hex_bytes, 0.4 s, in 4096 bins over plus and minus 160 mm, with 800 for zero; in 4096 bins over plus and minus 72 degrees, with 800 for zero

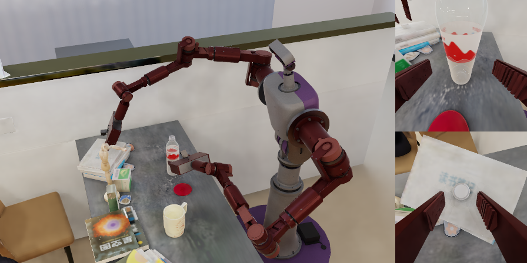R -444 1204 1630, -42 91 -6, -12 1 99, 45. L -90 1212 1534, -47 44 76, 85 0 53, 88. Base. Camera 1327, 0 56 83, 100 0 0

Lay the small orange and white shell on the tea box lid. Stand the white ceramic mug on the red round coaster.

64794271C7E58D28A010C7955404597856228D87A2800800800
